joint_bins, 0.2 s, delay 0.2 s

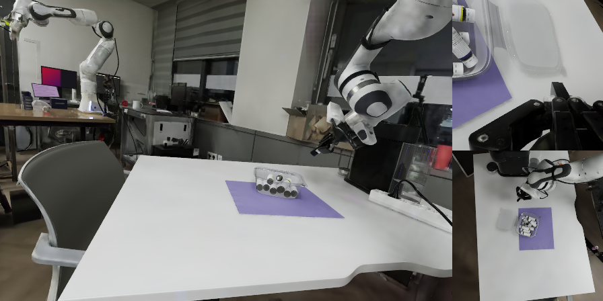R joints -18 40 -1 -98 75 150 34, 731 -203 148, 61 28 -74, 74 -55 40, 0. Camera -2 382 289, 94 -28 -20, -26 -96 13

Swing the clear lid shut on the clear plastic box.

127 141 130 137 134 131 120 1
